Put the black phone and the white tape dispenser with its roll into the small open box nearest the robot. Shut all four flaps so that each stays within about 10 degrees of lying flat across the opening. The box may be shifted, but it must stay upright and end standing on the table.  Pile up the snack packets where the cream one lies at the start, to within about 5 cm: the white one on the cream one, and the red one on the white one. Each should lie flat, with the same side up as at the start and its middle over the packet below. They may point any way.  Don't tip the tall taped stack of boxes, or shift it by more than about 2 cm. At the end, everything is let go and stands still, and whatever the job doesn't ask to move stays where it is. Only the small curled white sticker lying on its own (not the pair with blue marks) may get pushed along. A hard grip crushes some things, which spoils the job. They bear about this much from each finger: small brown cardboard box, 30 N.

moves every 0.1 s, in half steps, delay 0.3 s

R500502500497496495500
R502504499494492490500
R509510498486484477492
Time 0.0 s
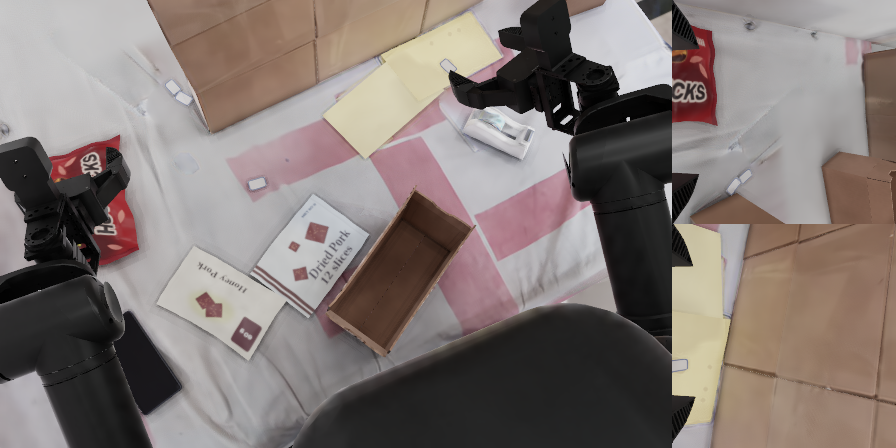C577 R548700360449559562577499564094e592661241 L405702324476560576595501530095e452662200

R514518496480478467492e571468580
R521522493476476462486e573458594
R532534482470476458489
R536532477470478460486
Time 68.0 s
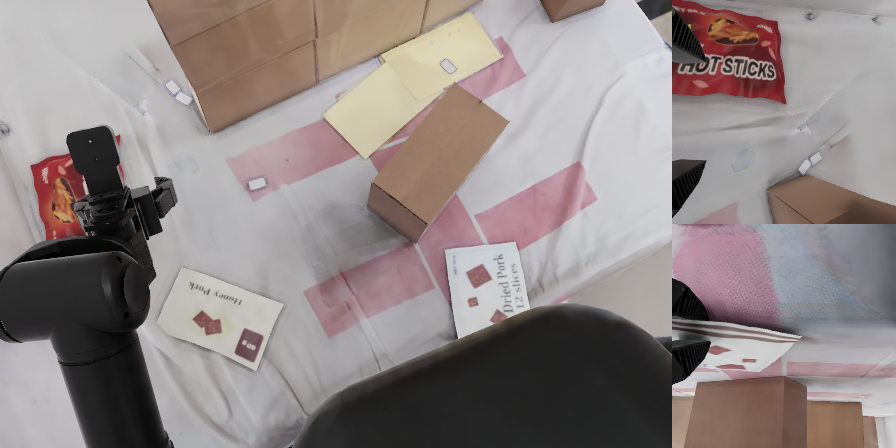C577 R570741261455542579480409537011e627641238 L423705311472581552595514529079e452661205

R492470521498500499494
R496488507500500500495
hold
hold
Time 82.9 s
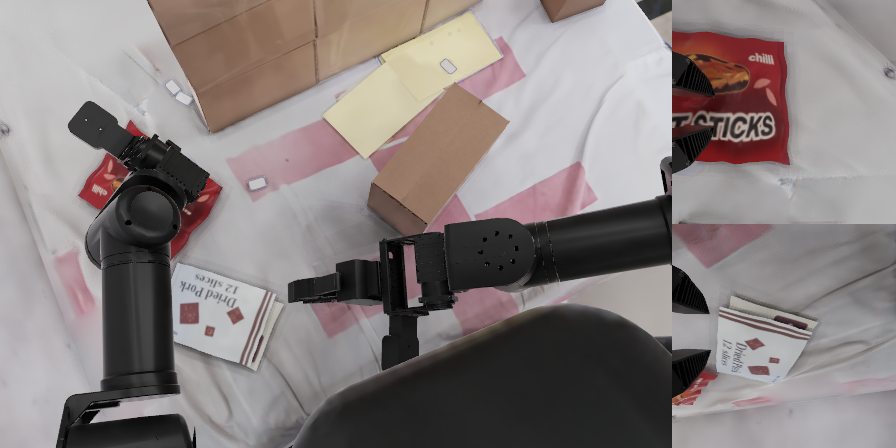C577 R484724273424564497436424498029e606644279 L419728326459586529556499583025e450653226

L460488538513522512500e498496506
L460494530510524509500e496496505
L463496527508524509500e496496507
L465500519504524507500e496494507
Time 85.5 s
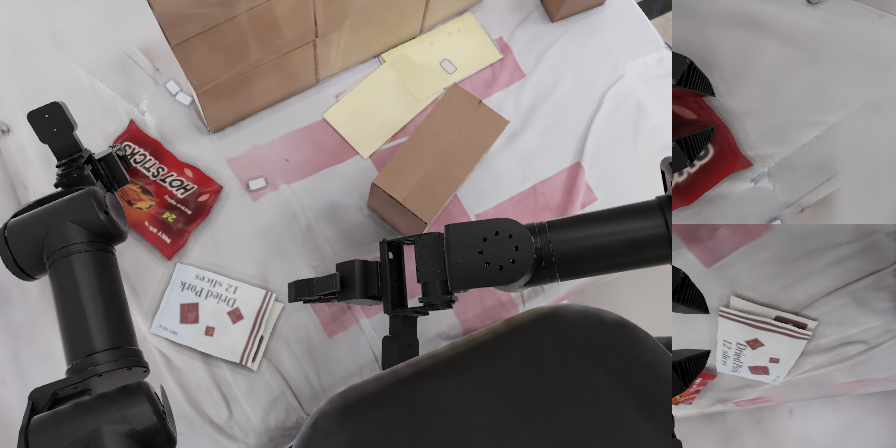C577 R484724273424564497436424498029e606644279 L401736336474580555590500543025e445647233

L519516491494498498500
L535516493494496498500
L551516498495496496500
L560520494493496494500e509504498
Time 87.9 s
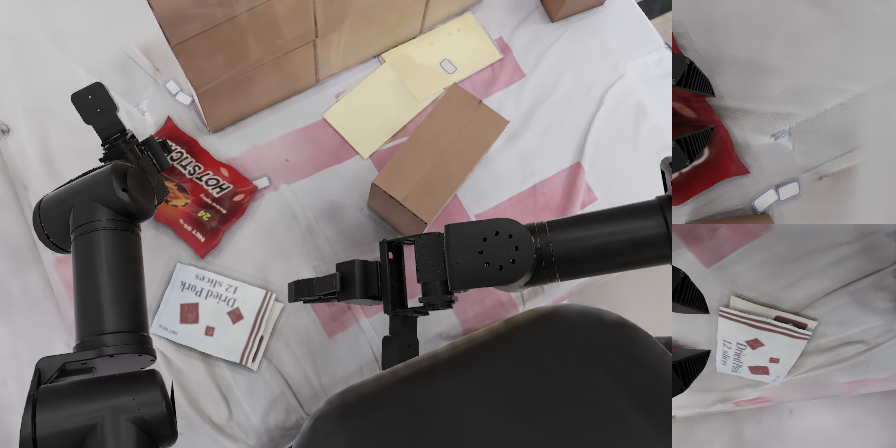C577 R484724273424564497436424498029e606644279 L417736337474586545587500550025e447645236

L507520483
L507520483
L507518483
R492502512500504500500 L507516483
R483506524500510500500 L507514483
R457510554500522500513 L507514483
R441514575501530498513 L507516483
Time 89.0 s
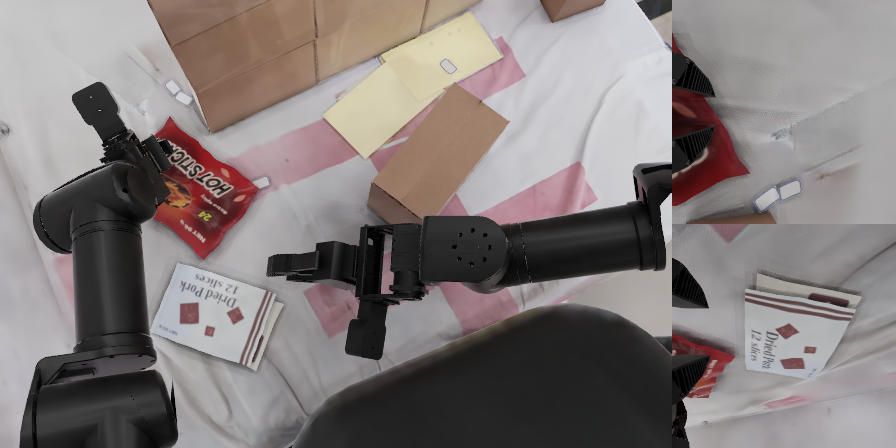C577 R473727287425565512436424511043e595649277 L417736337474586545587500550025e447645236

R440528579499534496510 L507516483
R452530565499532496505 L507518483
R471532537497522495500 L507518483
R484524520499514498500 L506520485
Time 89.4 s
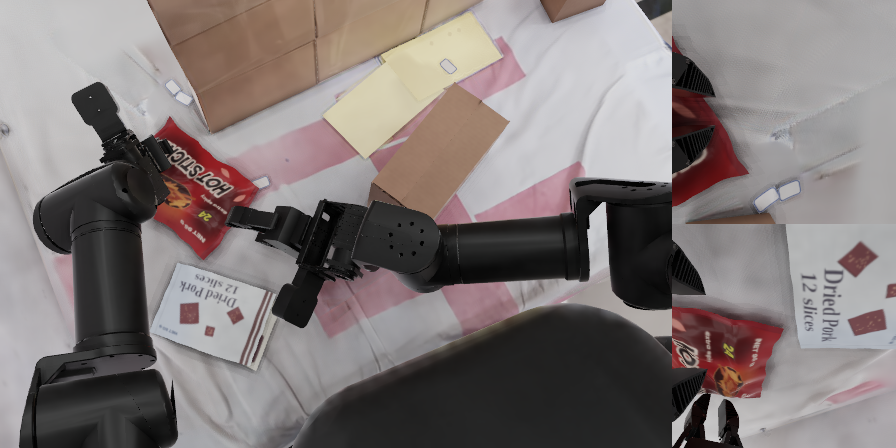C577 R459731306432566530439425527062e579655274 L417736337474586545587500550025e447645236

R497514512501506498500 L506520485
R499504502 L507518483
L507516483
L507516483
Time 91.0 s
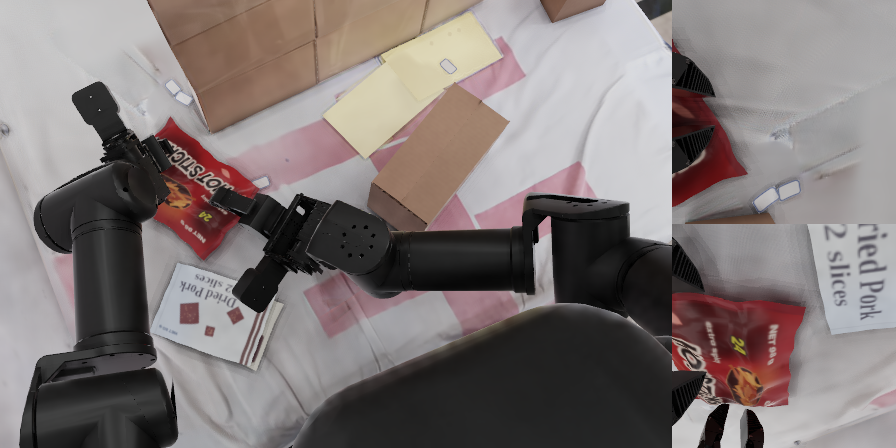C577 R455737311437568537441427534064e567657271 L417736338474586545587500550025e447645237

R501512496 L505516483
R501512496 L507516483
R501512496 L507516483
R499512496e493496509 L507518483
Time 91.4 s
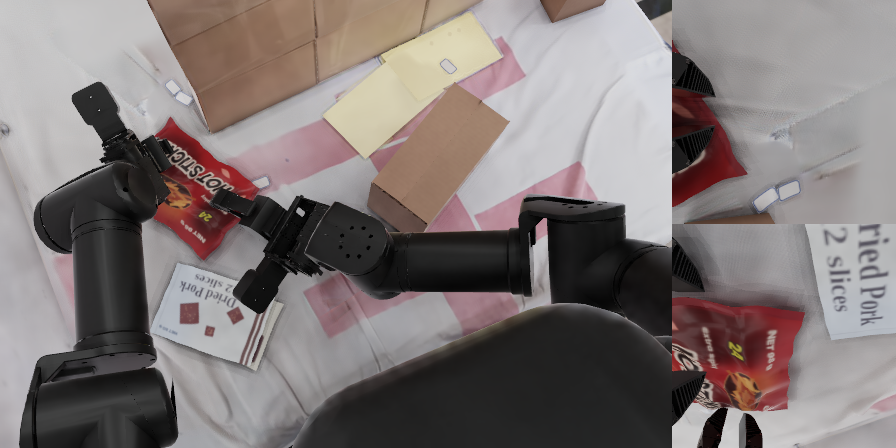C577 R455739311437568537441427534064e566657271 L417736338474586545587500550025e447645237

R500500500 L507518483
R500500500500500500500 L505520483
L505520483
L505518483
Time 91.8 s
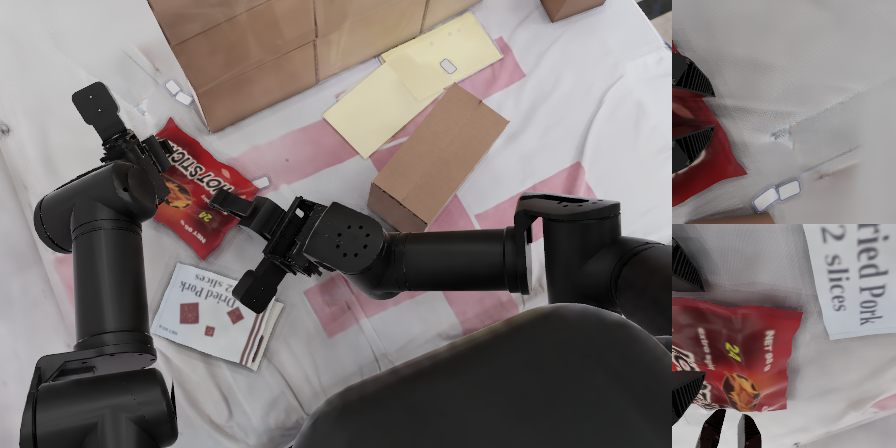C577 R454739311437568537441427534064e565656272 L417736338474586545587500550025e447645237

L507516483
L507516483
R498500499 L507516481
R496500501499502498500 L507518481
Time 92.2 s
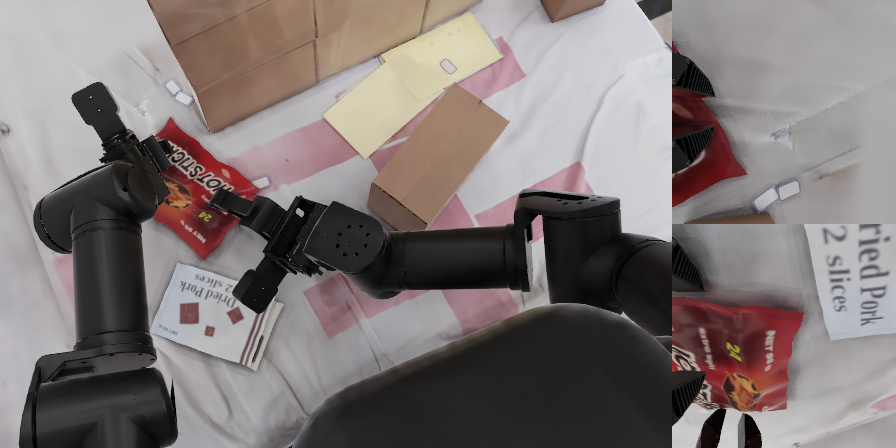C577 R454739311436568537442426534064e565656272 L417736338474586545587500550025e447645237

R493500504 L505520483
R490500507 L505520483
R488498511 L505518483
R487498511 L505518483
R486496513 L505516483
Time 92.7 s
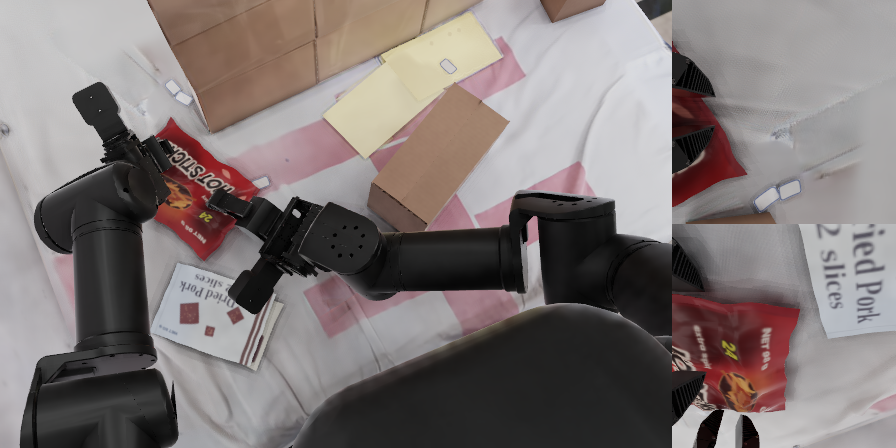C577 R453739311437569537441427535064e564656272 L417736338475586545587500550025e447645237

R486494513 L505518483
R500500500 L507518483
R500500500 L507520483
L507520481
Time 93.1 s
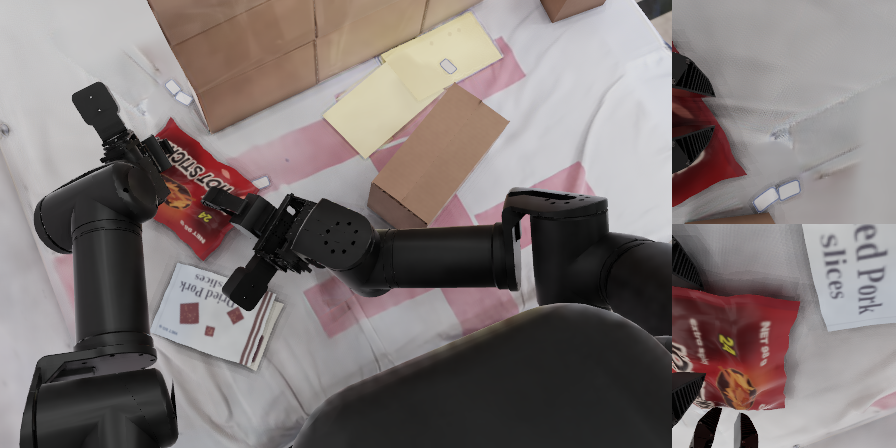C577 R451739312438569537441428536066e562655272 L417736338474586545587500550025e447645237

L507518481
L507518481
L507520481
L507520481
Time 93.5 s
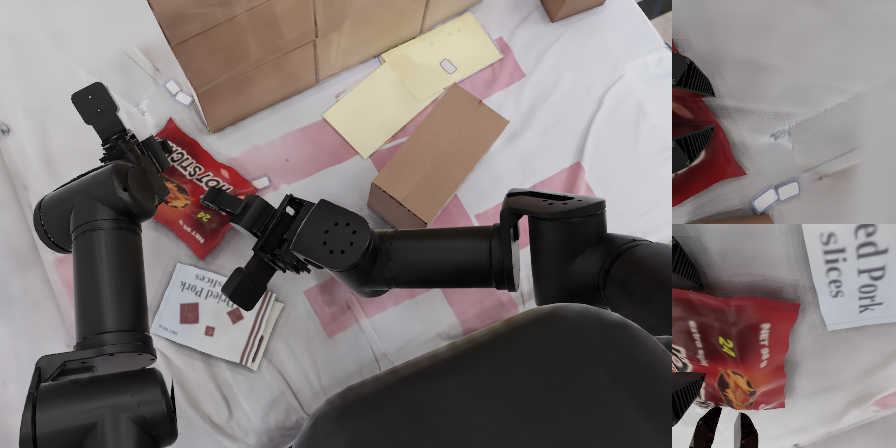C577 R451739312437569537441427535066e561655272 L417736338474586545587500550025e447645237

R491494510 L507522483
R482488520 L507522483
R482484520503498505500 L509520482
R482478518507498512500 L512520480
R482474520511500520500 L514522479495502496500
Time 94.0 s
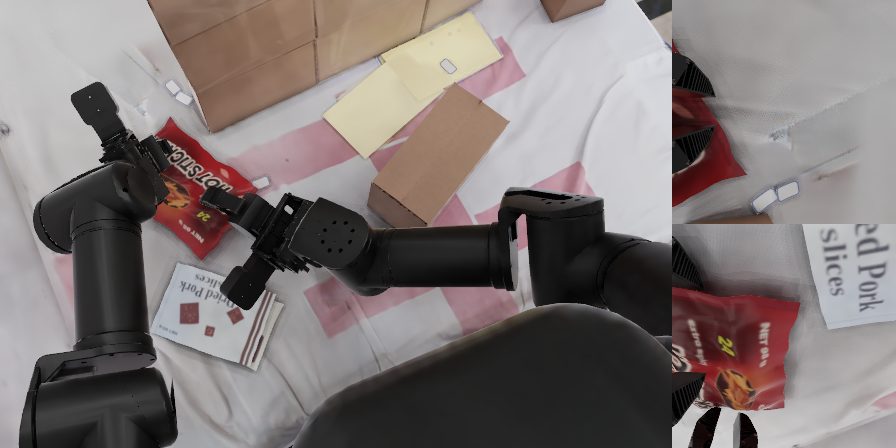C577 R450740313438569537441428536066e561655272 L416736338474585545587500550025e447645237

R482474518514502523500 L514524479495502496500
R483478516514502523500 L515526477495502496500
R483482508513500520500 L515526477494502498500
R485482508510500517500e489498501 L514526479494502498500
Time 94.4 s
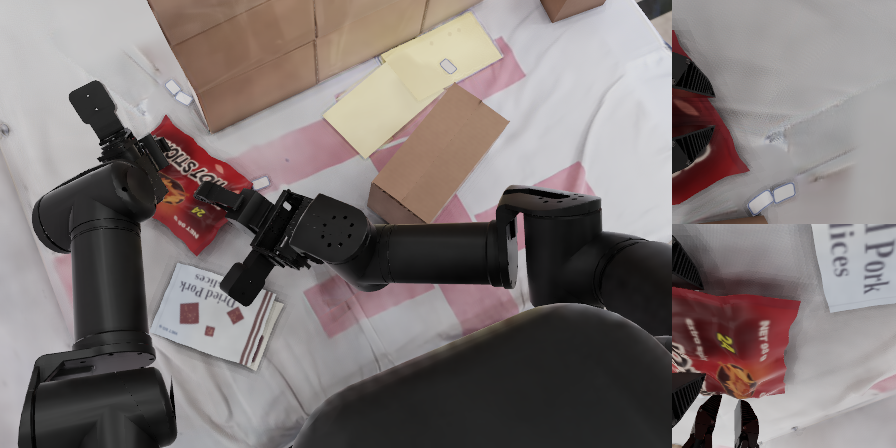C577 R447737316431560541449420530067e560655272 L416736338474585546587500550024e447645237

R485482508508500515500e488496505 L514526479493502496500
R490482507509498511490 L515524477493502496500
R493482504507500510490 L515522477492502498500
R500490500505500505478 L515524477492500498500
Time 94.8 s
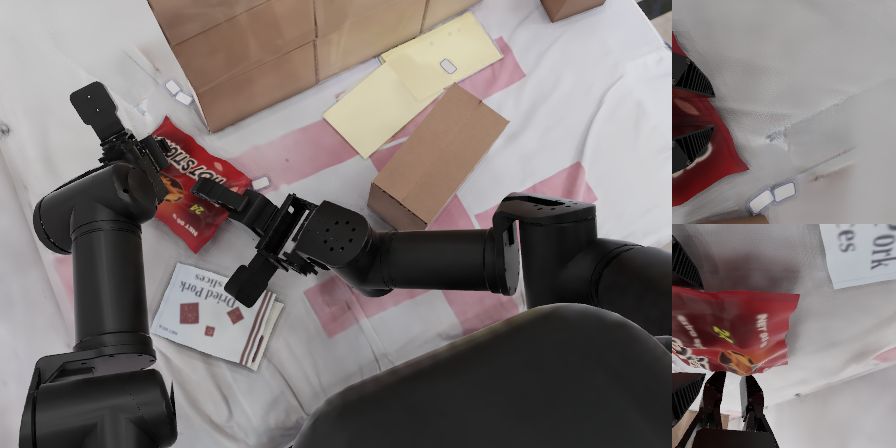C577 R445735317424548544459412525067e559656271 L416736338474585546587500550024e447645237

R505498495501500502482 L512524479495500496500
R507498496499500502471 L512524479495500496500
R507496496501500502479 L512524479495502496500
R505494497501500502470 L512524479495502496500
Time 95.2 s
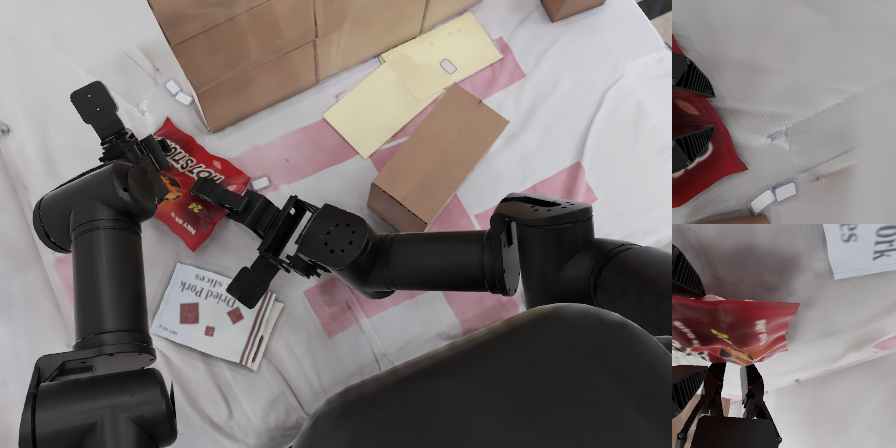C577 R445734316422544546462410522048e559656270 L416736338473585545587500550024e447645237

R501494498502500501477 L512522479495502496500
R498494499500500500470 L510522478494500498500
R498496499500500500470e499496510 L510522480494500498500
R498496499502500501470 L510522480494500498500
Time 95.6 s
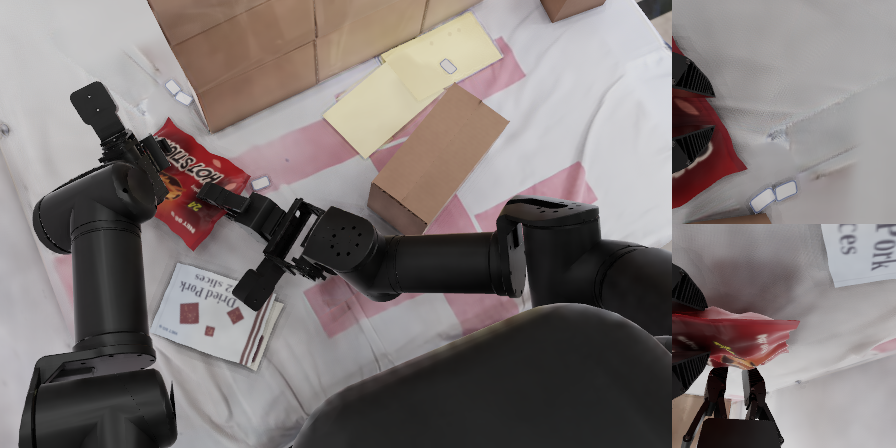C577 R447734316422543546463410522031e560656270 L416736338474585546587500550024e447645236

R498496501 L510522480494502498500
L512522480494502498500
L512522480495500496500
L512520480495500496500
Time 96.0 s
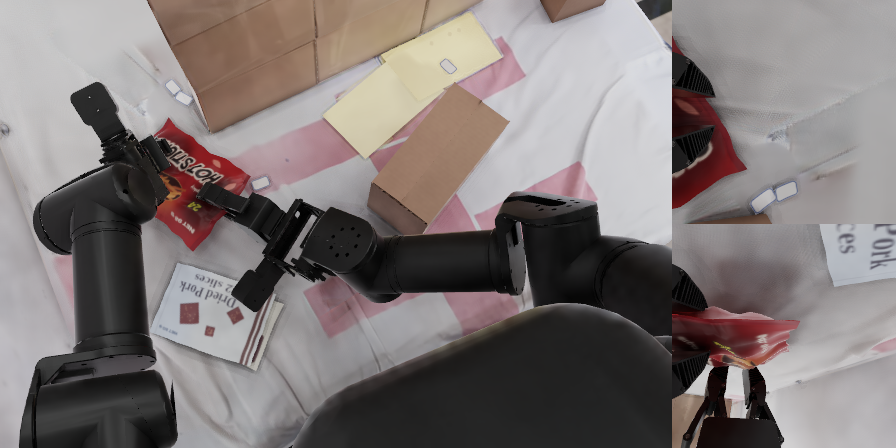C577 R447733316422543546463410522031e560656271 L416736338474585546587500550024e447645236

L512522480495500496500
L512522480494502498500
L512524480494502498500
L512524480495502496500
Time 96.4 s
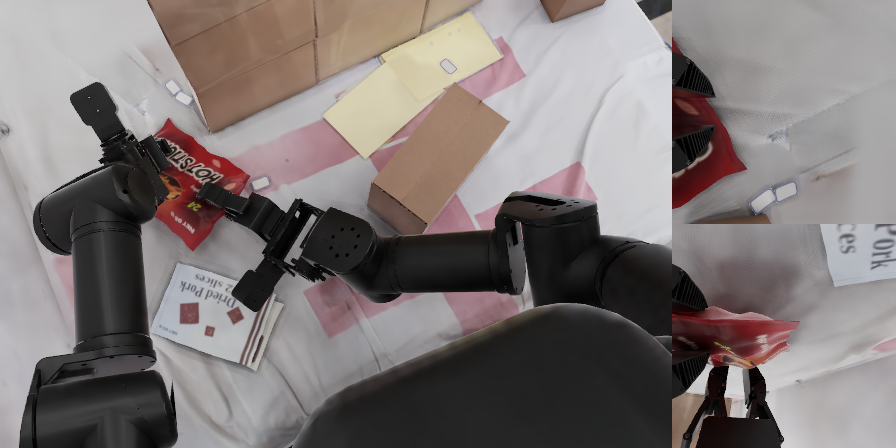C577 R447733316422543546463410522031e560656271 L416736338474585546587500550024e447645236

L512522480495500496500
L512520480493500496500
L512520480492502498500
L512520480494502498500
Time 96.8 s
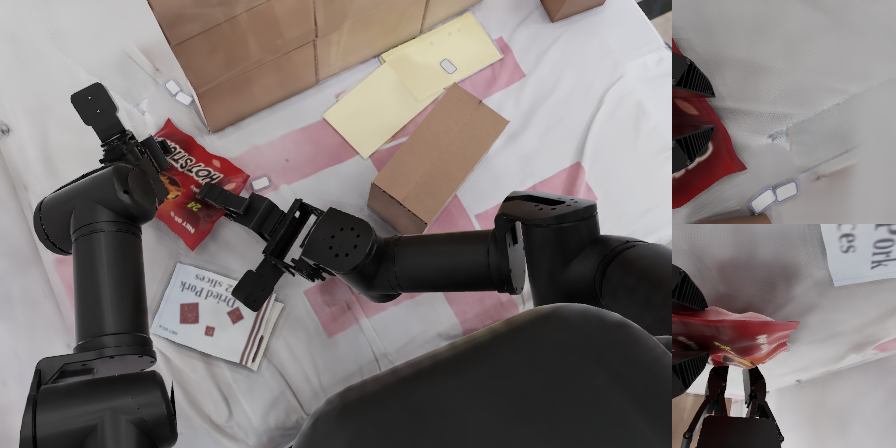C577 R447733316422543546463410522031e560656271 L416736338474585546587500550024e447645236

L512520480494502498500
L512522480495502496500
L512524480495500496500
L512524480495500496500
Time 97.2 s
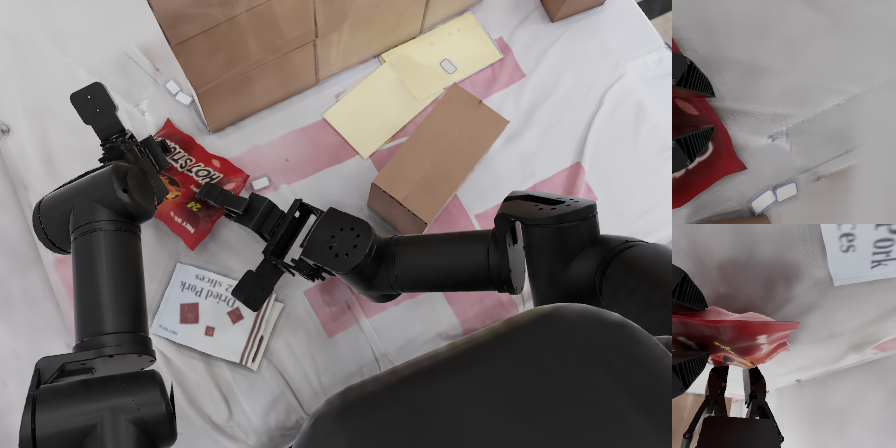C577 R447733316422543546463410522031e560656271 L416736338474585546587500550024e446645236

L512522480494500498500
L512520480494502498500
L512518480495502496500
L512520480495502496500
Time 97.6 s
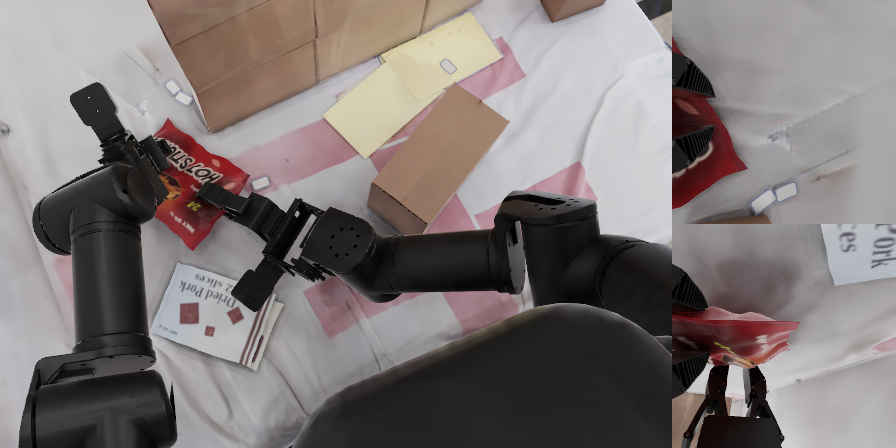C577 R447733316422543546463410522031e560656271 L416736338474585546587500550024e446645236

L512522480495500496500
L511524482494500498500
L511524482494500498500
L512522480494502498500
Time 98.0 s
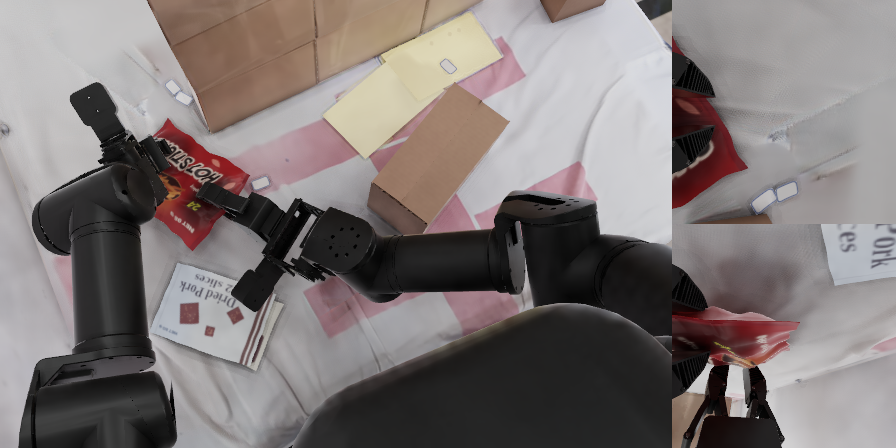C577 R447733316422543546463410522031e560656271 L416736338474585546587500550024e446645236

L512518480495502496500
L512516480495502496500
L512520480495500496500
L511522482494500498500
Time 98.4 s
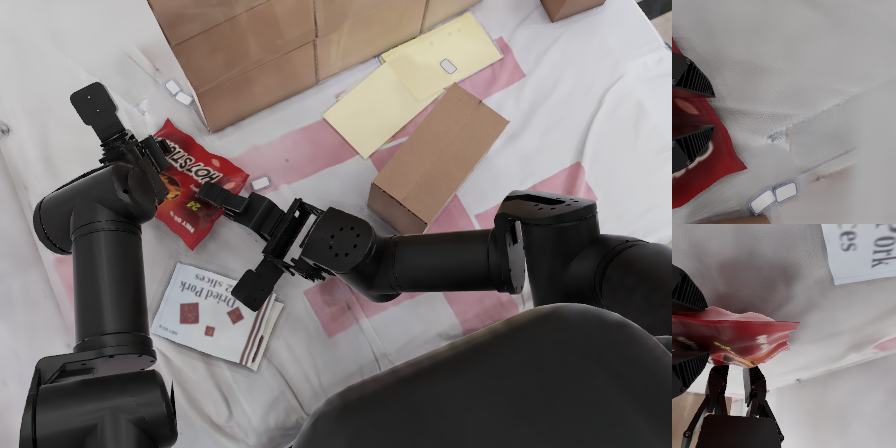C577 R446733316422543546463410522031e560656271 L416736338474585546587500550024e447645236

L511524482494500498500
L511520482494502498500
L511518482495502496500
L511516482495502496500
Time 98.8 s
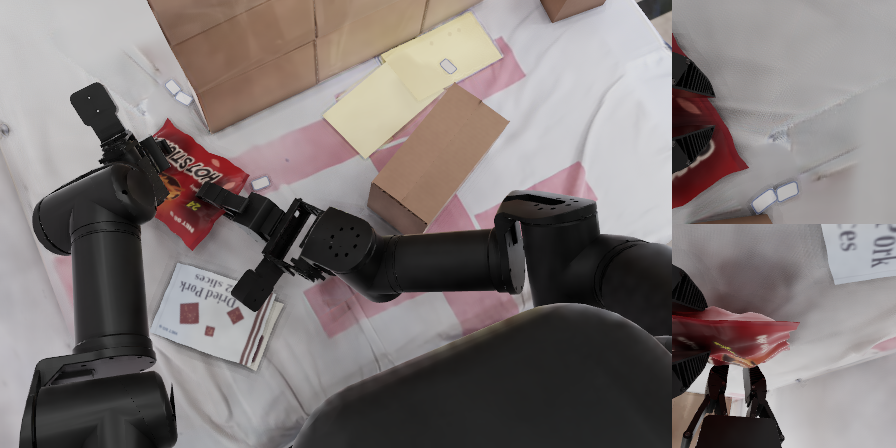C577 R446733316422543546463410522030e560656271 L416736338474585545587500550024e446645236

L511518482495502496500
L511522482
L511524482
L509522482
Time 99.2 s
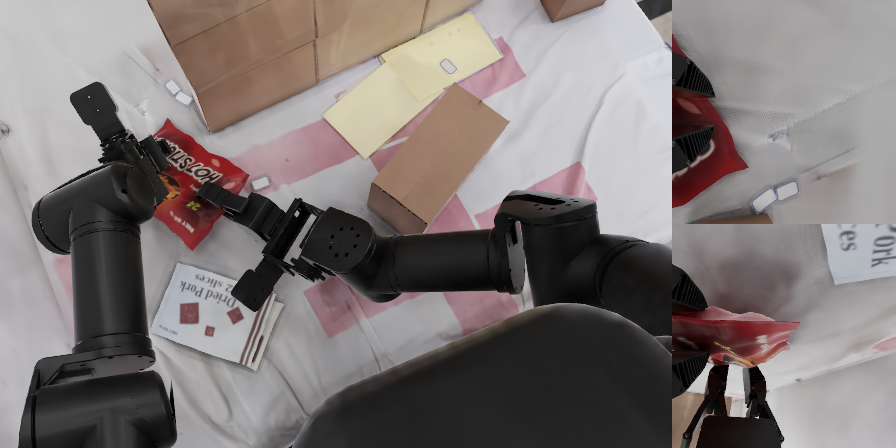C577 R446733316422543546463410522030e560656271 L416736338474585545587500550024e446645236

L509518482
L511516482494500498500
R501498498 L508496488494500498500
R502498499 L504476493
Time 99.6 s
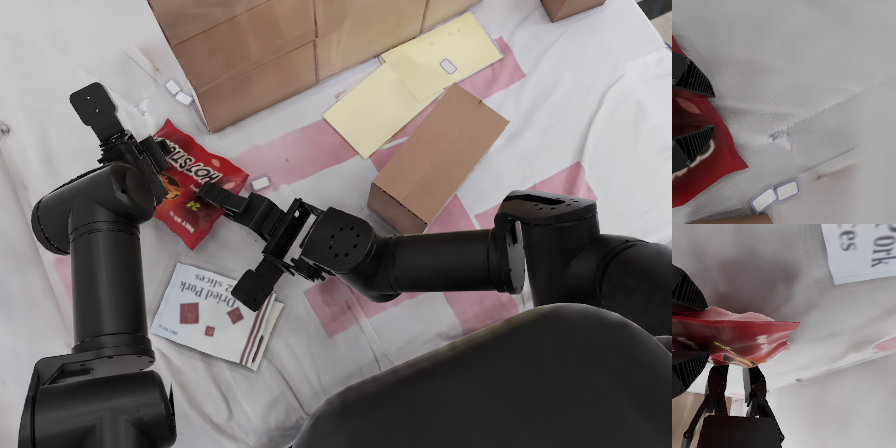C577 R446733316422543546463410522030e560656271 L416736338474585546587500549024e446645236

R502492499 L489448509
R506488500 L474426526
R511470499 L461414541
R512454495 L461418543503500503500e465454529
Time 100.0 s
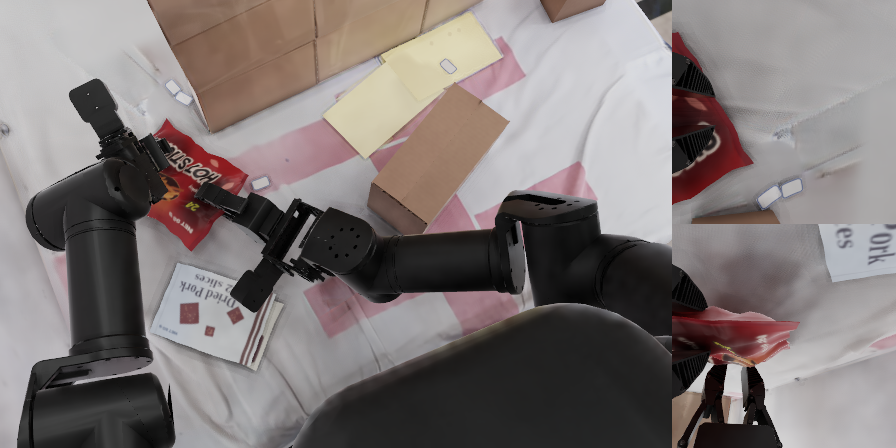C577 R446732316422543546463410522030e562656272 L417732336476587542587500549024e445644236

R519446470500490508490 L467440530e467460522
R529448444502482513490 L470460518
R542478418502476513490 L490482507
R540494397500472515490 L497492503
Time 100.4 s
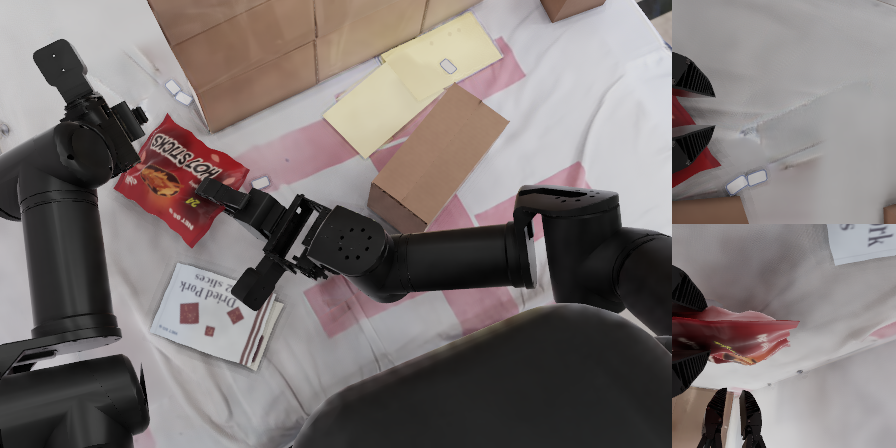C577 R448723314420541544465409520030e570655274 L410716344475586544587500549024e440639240

R545510392499474510490
R545512394500474508490
R541512393500474506490
R542514396501474504490 Le485492500
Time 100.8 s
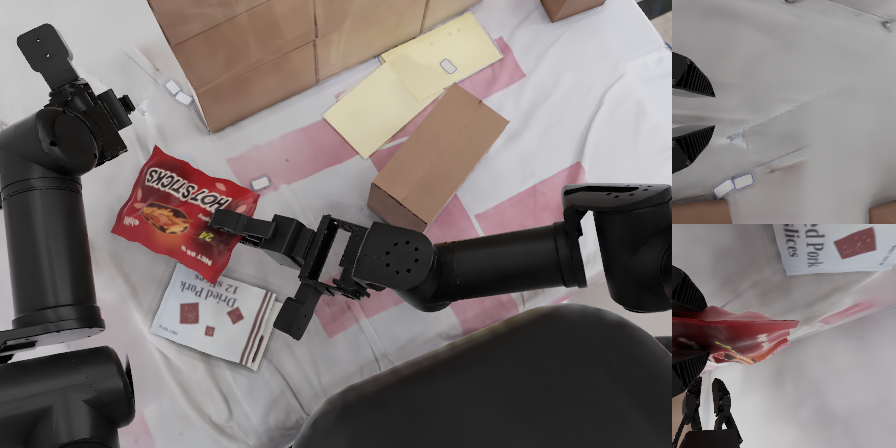C577 R456720296410532530471405513029e583655274 L409714345474586544587501549024e438636241

R537516407501476502490 Le484490499
R533522420503480497490 L490500497
R520522452502488492490
R512522472500492492490 L506502502
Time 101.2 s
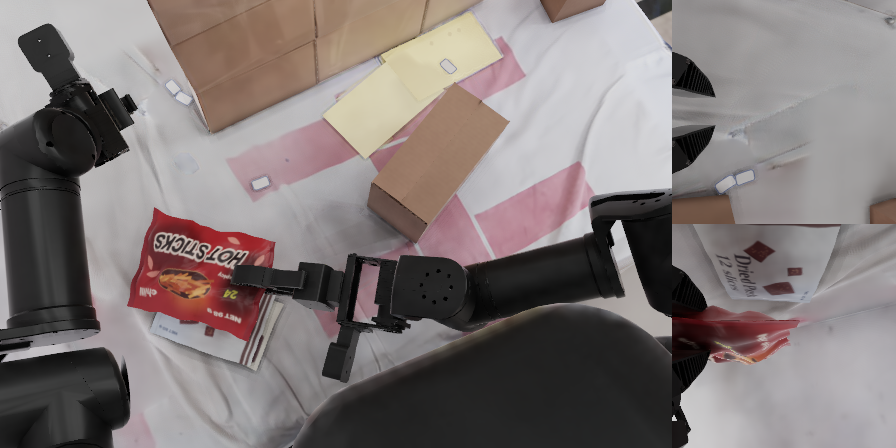C577 R464722275405527513473404506029e590654273 L409714345474586544587501549024e437636241

R504510493 L506502502
R504506501
R503504503
R504504501 L496500499
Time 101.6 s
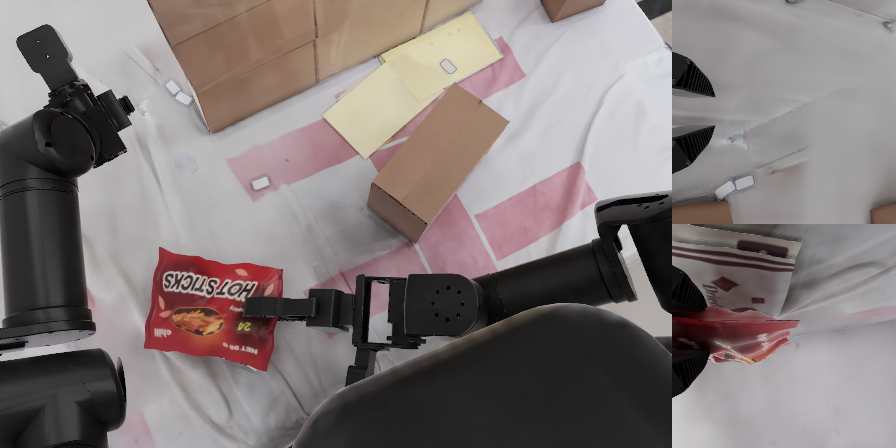C577 R466725268405531507469405503029e591654273 L409715345475586544587501549024e437635241

R504504501
R504504501
R502504501
hold
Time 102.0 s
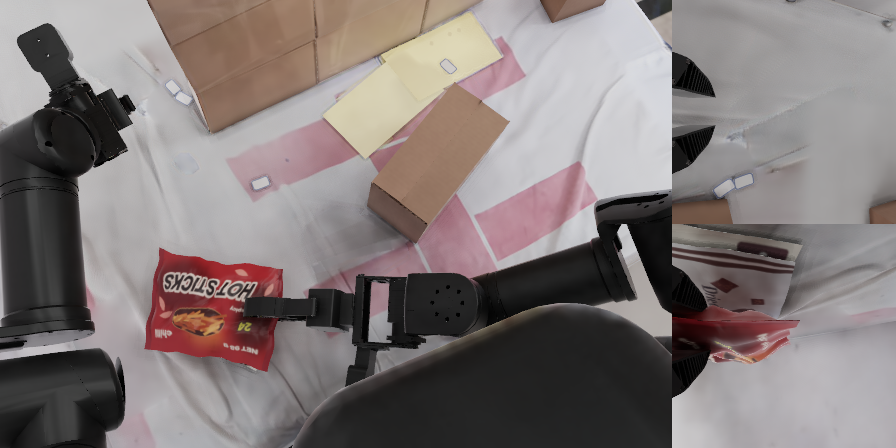C577 R466725268405531507469405503029e591654273 L409714345474586544587501549024e437635241

hold
hold
hold
R500512500
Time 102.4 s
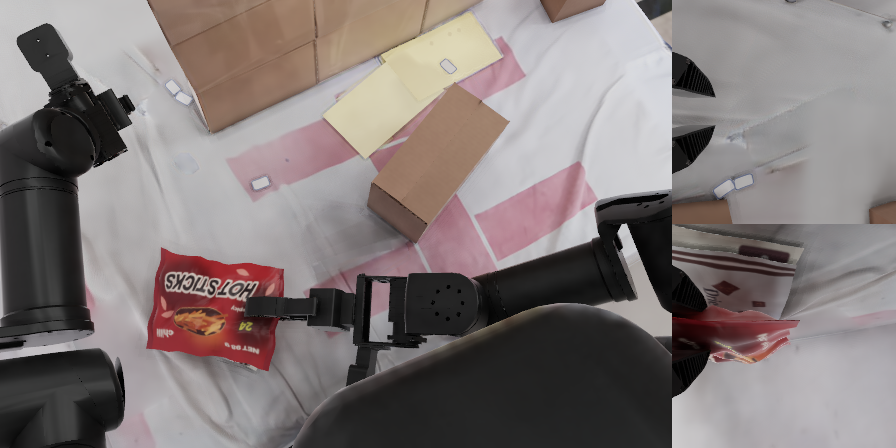C577 R467726269405531507469405503029e591654273 L409714345474586544587501549024e437635241

R500526500
R500528500
R501526498
R501514498
R501506496
hold
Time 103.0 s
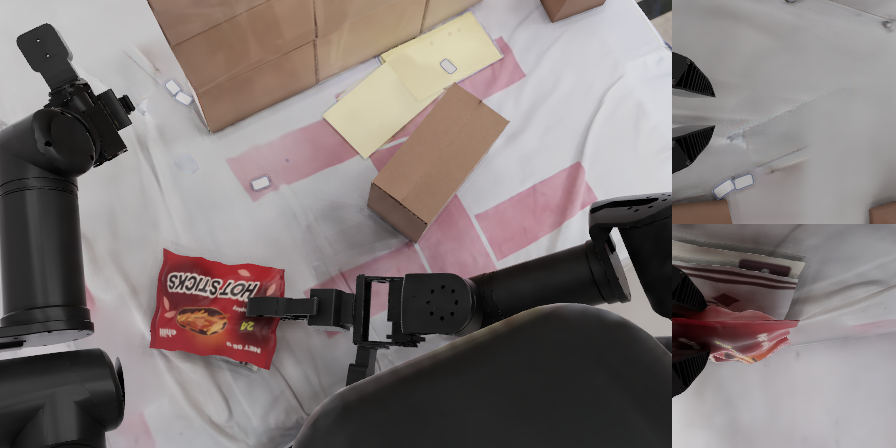C577 R467730269405531507469405503029e589655272 L409714345474586544587501549024e437635241

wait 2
R494498498501500498514
R492496500501500496514
R487502501499500483524
R483506501498500472518
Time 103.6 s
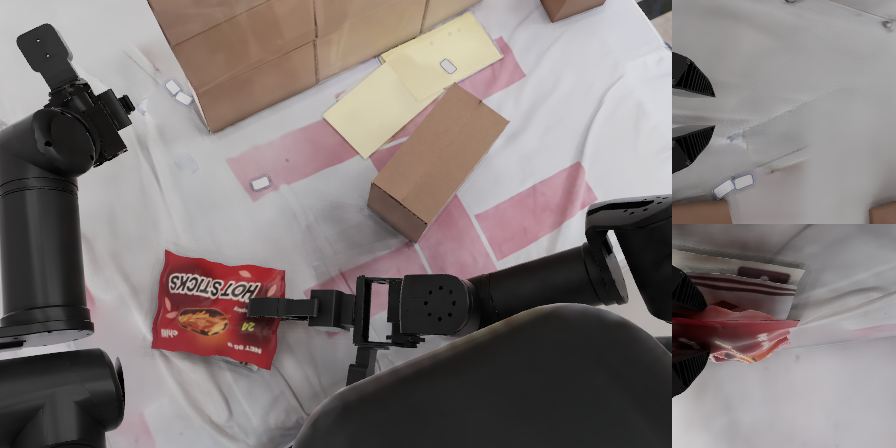C577 R467731269405532507468405503030e588655272 L409714345474586544587501549024e437635241

R495504505498502470515
R508504502498500470508
R527506499499500475500
R535502502499500481500
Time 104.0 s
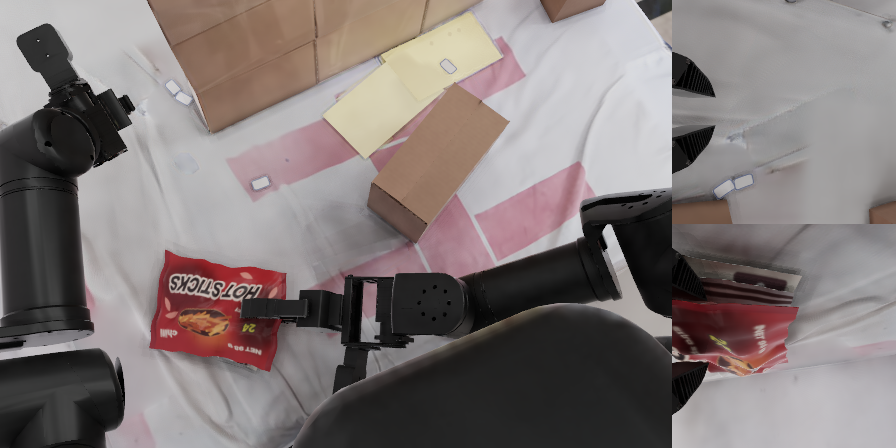C577 R465733269413549507452413504054e588654274 L409714345474586544587501549024e437635241

R546496499499500487500
R549484502
R552456513
R552432521
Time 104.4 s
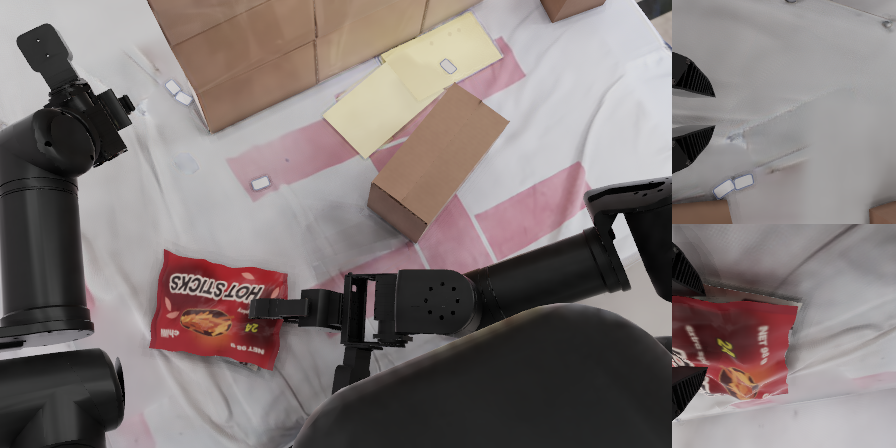C577 R472734268421561506439421505057e593651277 L409714345474586544587501549024e437635241

R537432525
R524444524
R513470512
R502488507
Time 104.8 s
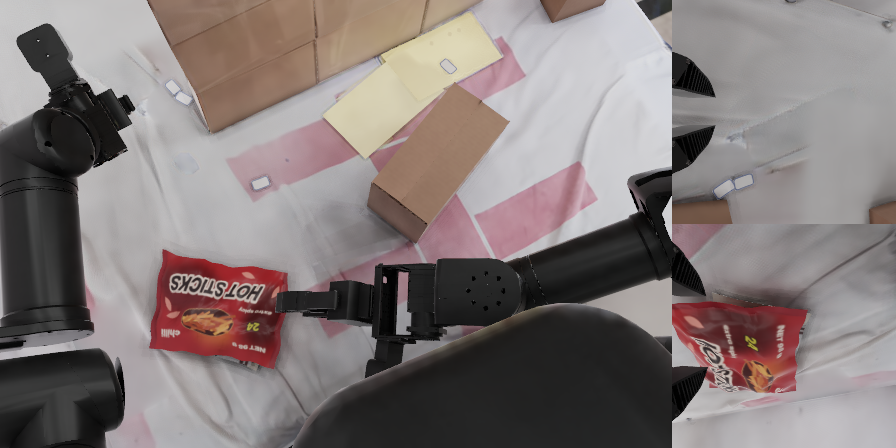C577 R482724271422562506438421505057e602645279 L409714345474586544587501549024e437635241

hold
hold
hold
hold
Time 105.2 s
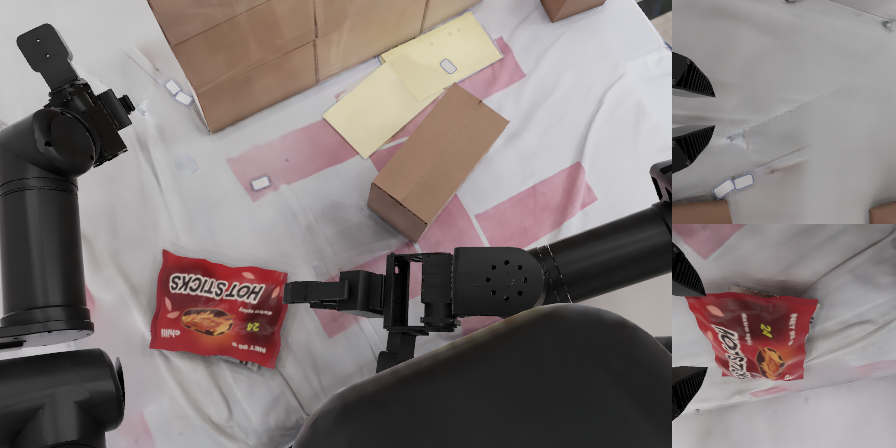C577 R484721272421562506439421505057e606642281 L409714345474586544587501549024e437635241

hold
hold
hold
hold
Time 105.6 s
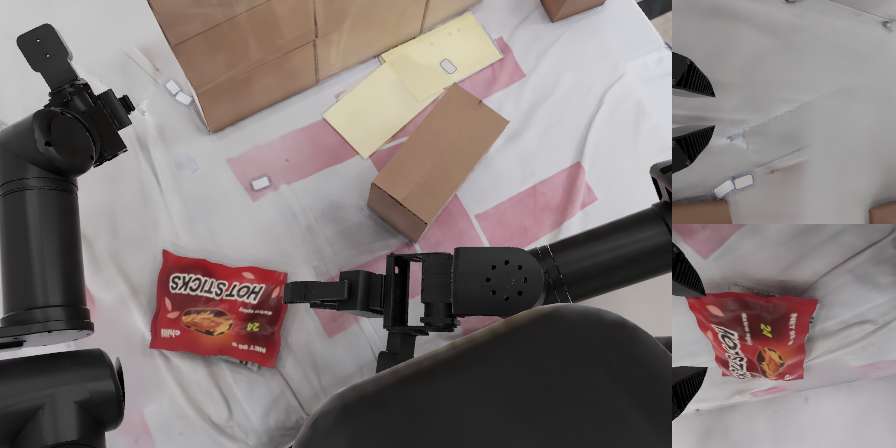C577 R484721272421562506439421505057e606642281 L409714345474586544587501549024e437635241

hold
hold
hold
hold
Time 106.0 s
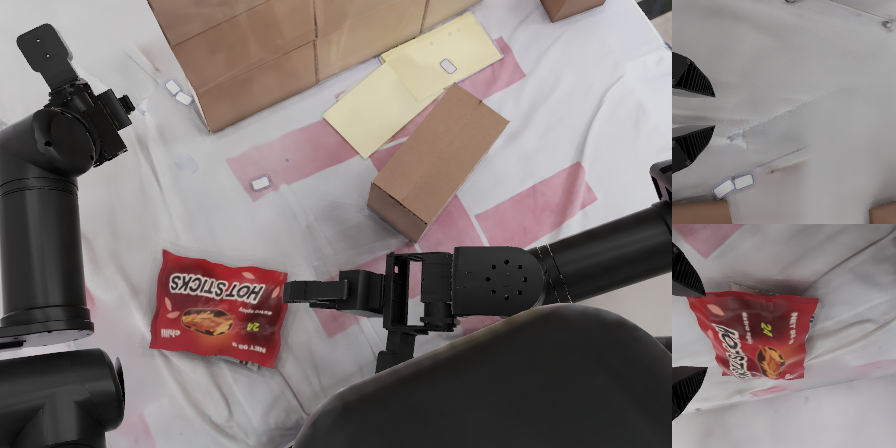C577 R484721272421562506439421505057e606642281 L409714345474586544587501549024e437635241

hold
hold
hold
hold
